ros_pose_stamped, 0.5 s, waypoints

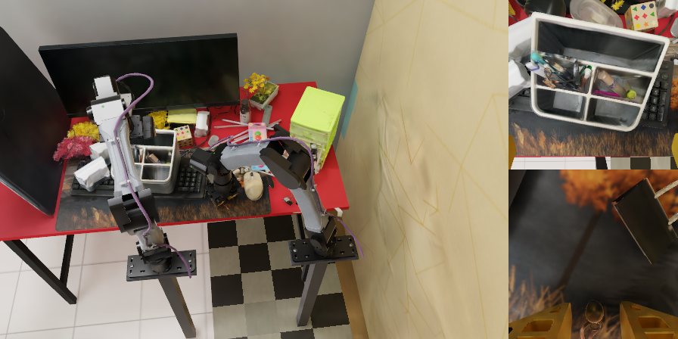R 210 47 13, 5 2 -100, 47 -88 0, 25. L 276 293 304, 46 -1 -89, 1 -100 2, 93. Camera -558 24 1265, 57 -6 -82, -10 -99 0
right_pose: {position: {x: 0.2099, y: 0.0471, z: 0.0127}, orientation: {x: -0.970, y: -0.241, z: -0.025, w: 0.004}}
right_gripper: {position: 0.0252}
left_pose: {position: {x: 0.2762, y: 0.2928, z: 0.3037}, orientation: {x: 0.971, y: 0.008, z: 0.237, w: 0.009}}
left_gripper: {position: 0.0929}

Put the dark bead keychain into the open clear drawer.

right_pose: {position: {x: 0.2095, y: 0.0470, z: 0.0123}, orientation: {x: -0.970, y: -0.242, z: -0.025, w: 0.003}}
right_gripper: {position: 0.0000}
left_pose: {position: {x: 0.2762, y: 0.2928, z: 0.3039}, orientation: {x: 0.971, y: 0.008, z: 0.238, w: 0.010}}
left_gripper: {position: 0.0930}
